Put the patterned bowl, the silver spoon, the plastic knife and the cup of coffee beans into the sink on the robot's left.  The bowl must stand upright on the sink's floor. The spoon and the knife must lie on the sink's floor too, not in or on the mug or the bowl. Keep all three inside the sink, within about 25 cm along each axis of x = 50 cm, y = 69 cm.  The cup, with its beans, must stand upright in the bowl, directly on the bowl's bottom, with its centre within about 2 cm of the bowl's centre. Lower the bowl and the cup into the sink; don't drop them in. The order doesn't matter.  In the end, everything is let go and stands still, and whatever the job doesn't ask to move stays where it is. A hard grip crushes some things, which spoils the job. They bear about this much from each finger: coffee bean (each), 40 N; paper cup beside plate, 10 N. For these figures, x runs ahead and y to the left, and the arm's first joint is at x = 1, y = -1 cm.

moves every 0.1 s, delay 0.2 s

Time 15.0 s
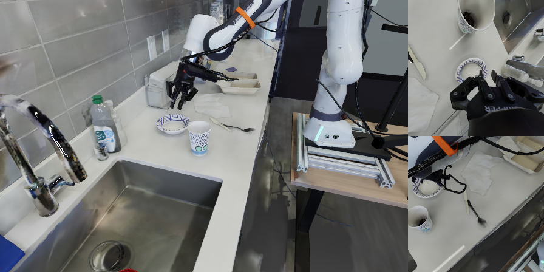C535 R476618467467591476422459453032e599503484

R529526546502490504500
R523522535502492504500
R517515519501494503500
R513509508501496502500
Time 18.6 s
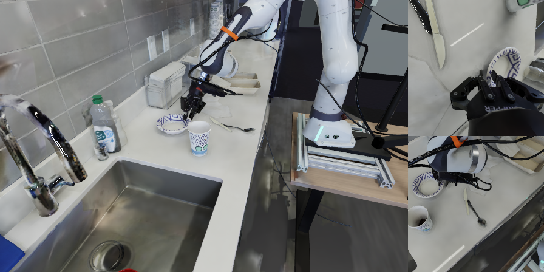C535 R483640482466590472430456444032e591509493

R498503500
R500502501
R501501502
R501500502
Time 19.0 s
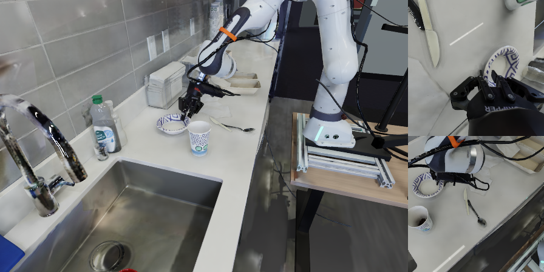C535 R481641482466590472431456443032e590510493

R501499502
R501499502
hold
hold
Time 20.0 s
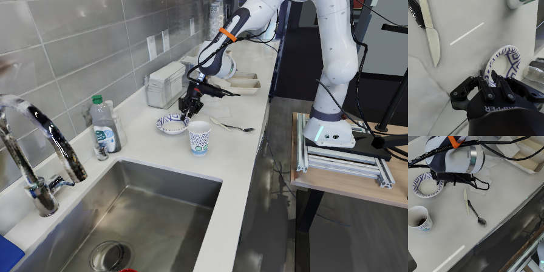C535 R481641482466590472431456443030e590510494

R500500498500500500480
R500500499500500499486
R501500500500501499486
R501500500500501499486
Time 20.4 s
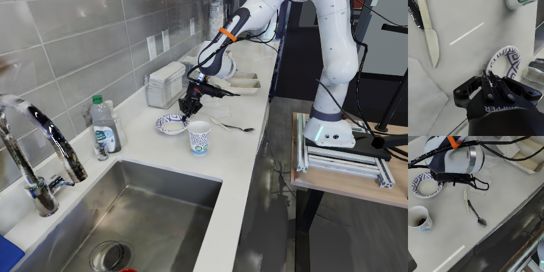C535 R481641481466590472431456442014e590510493

hold
hold
hold
hold
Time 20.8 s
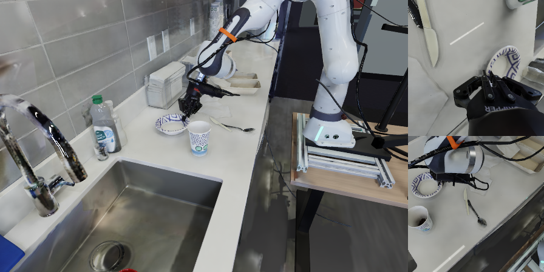C535 R481641481466590473431456443014e589510493

hold
hold
R502485500
R502470500
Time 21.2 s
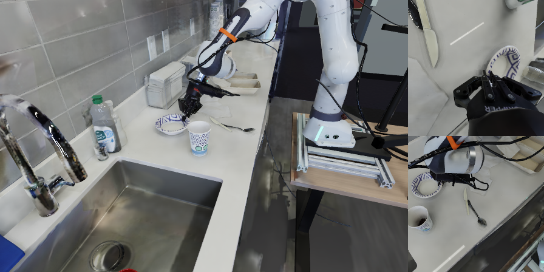C535 R481641481466590473430456443014e590509493

R502444499
R501422498
R497411484500502500490
R494410470501505500490
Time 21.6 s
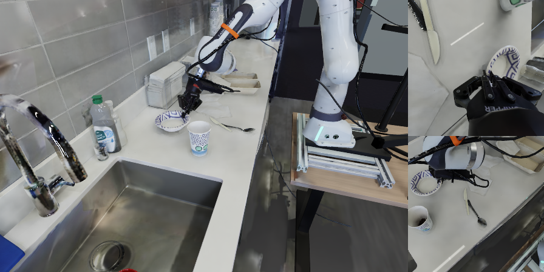C535 R480632482467590473430457443014e595506490

R488427447501510499490
R482445431501513498490
R477463421501515497490
R473473419501517496490
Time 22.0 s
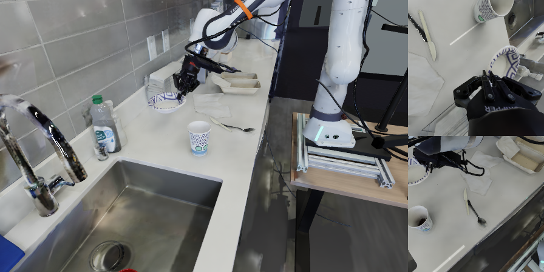C535 R477607471465591477425458448014e604500483

R469485419501518496490
R464495419500519495490
R461512419499519495490
R459525419499519495490
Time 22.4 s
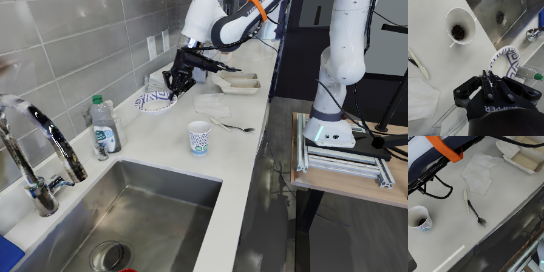C535 R471600446465593487416462461014e602502477

R458539421499518495490
R459548423499518495490
R459553424499517495490
R459555424500517496490
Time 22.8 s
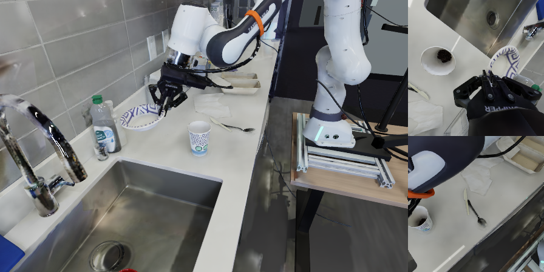C535 R464607424467594494408467479014e590510469

R460558426500516496490
R462561427499515497490
R466570435499512499490
R470578443499510500490
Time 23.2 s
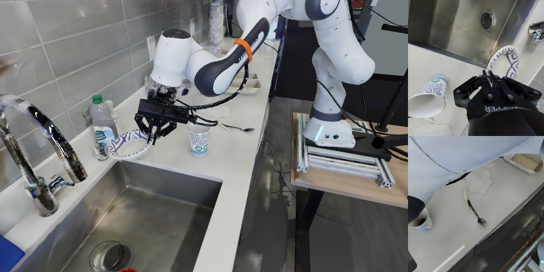C535 R457623404471596500404471495014e577525457

R477586455499506502490
R483590463498503503490
R486588469498501504490
R488584471497500505490
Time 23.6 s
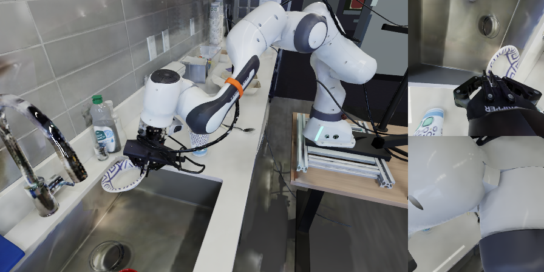C535 R453646391471596504404471502014e569545446

R488573474497500505490
R489563476496499505490
R489548479496499504490
R489537482496499503490
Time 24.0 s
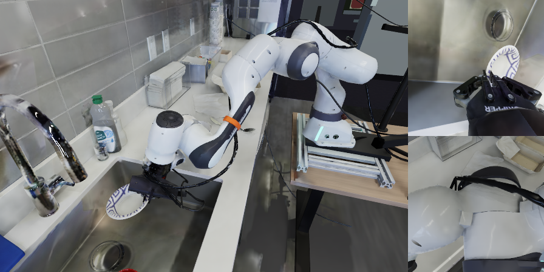C535 R453669386469595505405469503014e567561441

R489526485496500503490
R490520488496500502490
R491516490496500502490
R493513491497500501490
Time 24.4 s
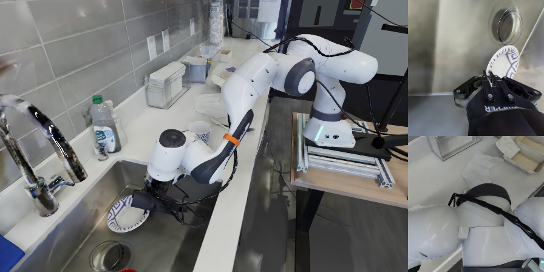C535 R452678383467594504406467502014e566571439

R494510493497500501490
R495508493497500501490
R497507495497500500490
R497506495497500500490
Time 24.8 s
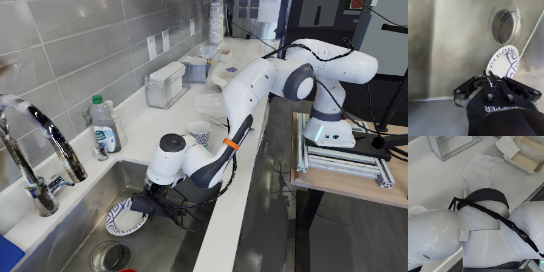C535 R451679382466594504406466502014e566574439

R497506496497500500490
R498506496
R499505497
R499503497
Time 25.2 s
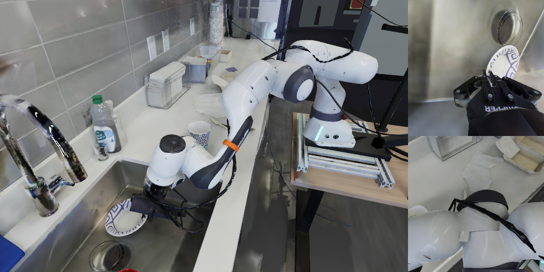C535 R451680381466594504406465502014e566576439

R499501497
R499500498
hold
hold
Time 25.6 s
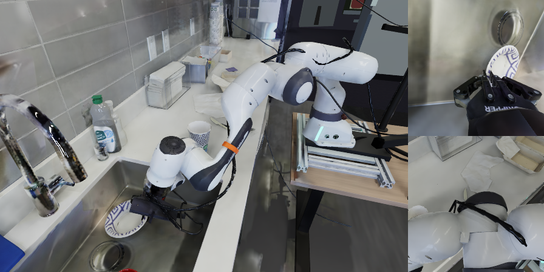C535 R450681381465594502406465504014e566578439

hold
hold
hold
hold
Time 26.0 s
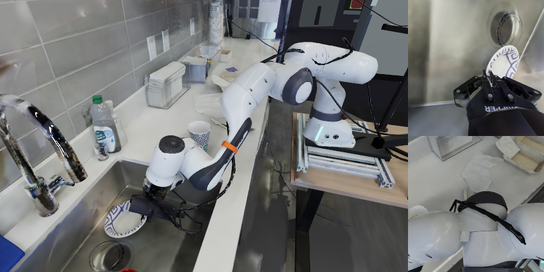C535 R450681381466594502406466503014e566578439

hold
hold
hold
R501500501500500500519
R501500501500500500519
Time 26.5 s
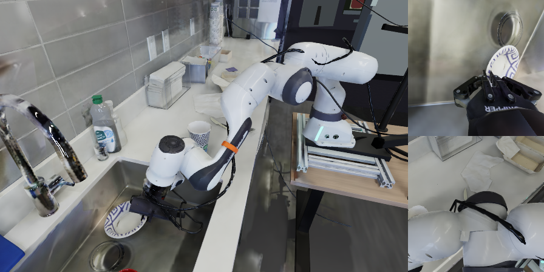C535 R450681381466594501406466503013e566578439

R505487501500500500519
R510475501500500500511
R504467504
R497461507
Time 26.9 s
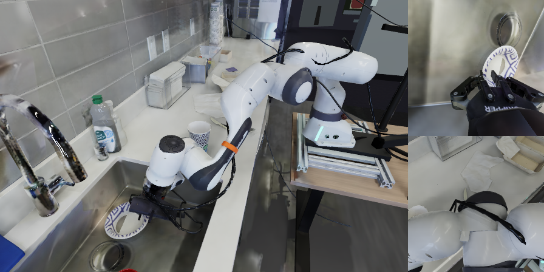C535 R450680380465594500406465503032e566576439

R499454517502498497500
R504450527503496495500
R515439539503493492500
R525428547503491490500
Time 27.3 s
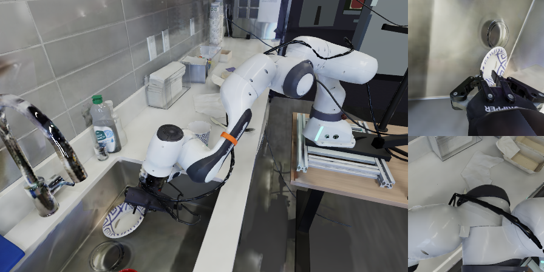C535 R446669381463593498407463501033e566567441

R533423557503489489500
R540423565504488489500
R544438577505487488500
R546454586505486488500
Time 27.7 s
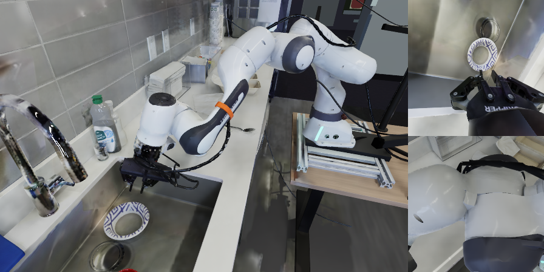C535 R445648393468594495406467492033e566550450

R545474594505486489500
R542487598504487489500
R543494598504487490500
R544496595504487491500
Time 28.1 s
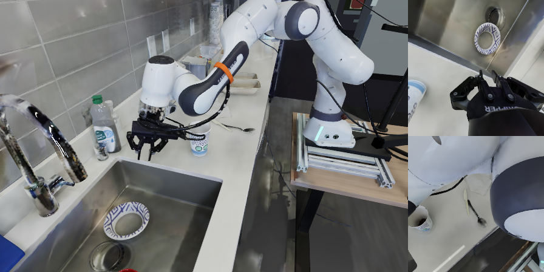C535 R451637418476597494406475478033e570532463

R551495589504486491500
R558493584504486491500
R570491576504486491500
R580490570504486492500
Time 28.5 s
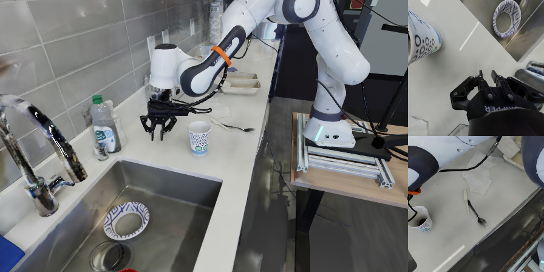C535 R459638446484598494408483464033e574523476

R591489561505487492500
R598489555505487492500
R602489550505488493500
R603489547505488494500
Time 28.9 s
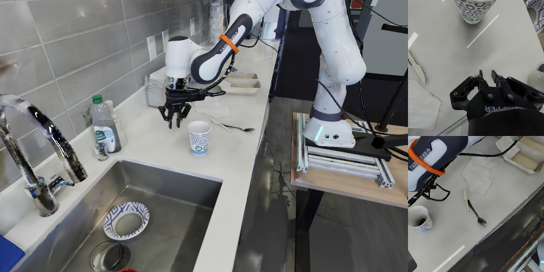C535 R477637465492600495413491451033e584513483

R595490543504489496500
R588490539504490497500
R573491531504493498500
R561492526504494498500
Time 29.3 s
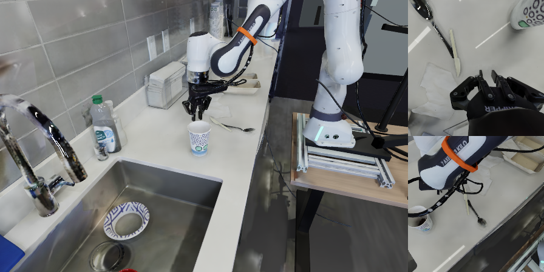C535 R500636478498600497420497441033e598504484

R542493516503497499500
R528494510
R517495507
R513496506
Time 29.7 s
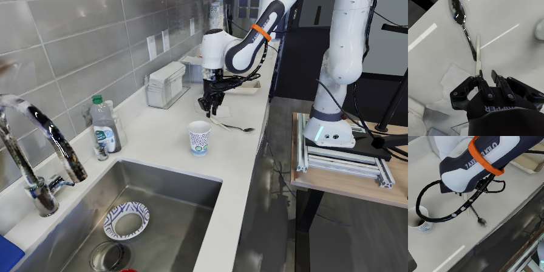C535 R512635483500600500423500436033e607499483

R511496505
R510497505
R509496505
R506497504
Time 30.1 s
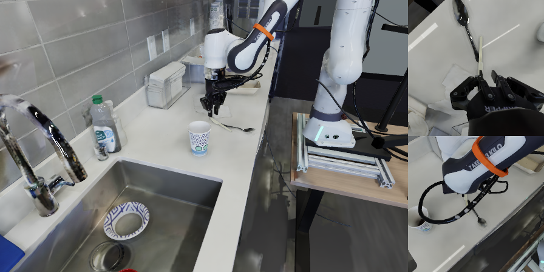C535 R514635483500600500423500436033e609498483

R504498503
R501499501
hold
hold
